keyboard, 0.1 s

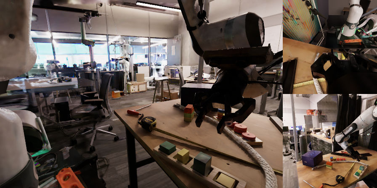R 154 144 304, -62 55 -56, -67 0 74, 40. Camera 258, -1 21 98, 100 3 0

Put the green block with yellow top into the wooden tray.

esc
